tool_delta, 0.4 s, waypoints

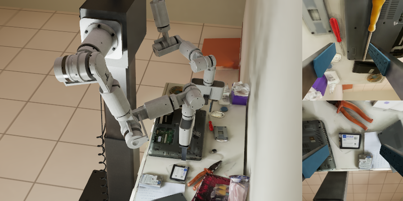R 150 1286 1448, 0 100 1, -22 1 -98, 94. L 267 1337 1819, -3 98 18, -99 -5 14, 58. Base. Camera 1453, 0 58 82, 100 0 0

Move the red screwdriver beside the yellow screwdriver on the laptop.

R500500500 L499493507501503498470 B500500500
